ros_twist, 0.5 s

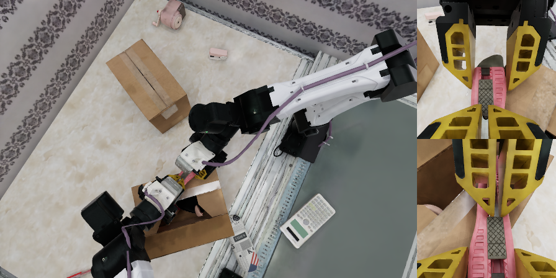R 242 -8 176, 22 77 -60, 97 -25 3, 34. L 255 35 190, -19 -85 -49, -98 22 -1, 2. Camera 171 6 767, 11 -17 -98, -89 -46 -2

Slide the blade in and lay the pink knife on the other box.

right_twist: {linear: {x: -0.001, y: -0.001, z: -0.002}, angular: {x: -0.01, y: 0.00, z: 0.00}}
right_gripper: {position: 0.000}
left_twist: {linear: {x: -0.005, y: -0.013, z: 0.018}, angular: {x: -0.05, y: -0.02, z: -0.01}}
left_gripper: {position: 0.002}
